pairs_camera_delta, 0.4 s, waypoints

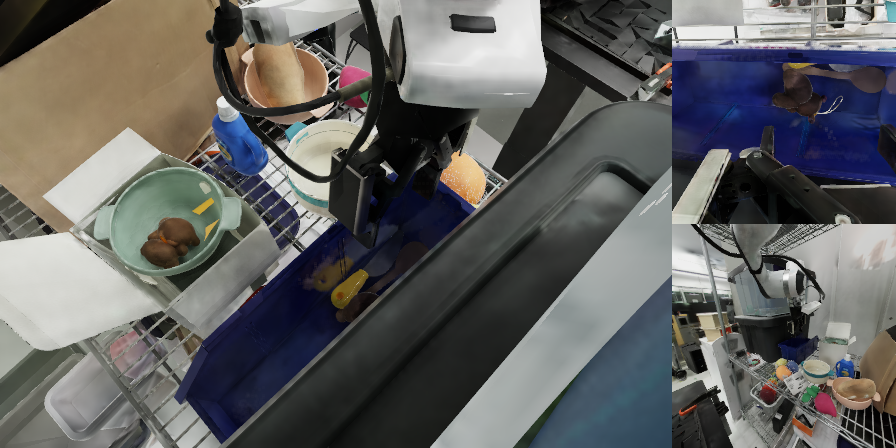R 51 -9 402, -6 64 77, 70 -52 49, 73. Camera 546, -1 -45 -89

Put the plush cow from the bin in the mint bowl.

position x=-6 y=+23 z=-2 rotation rx=-1.1 ry=-0.2 rz=+0.7 grip=+1
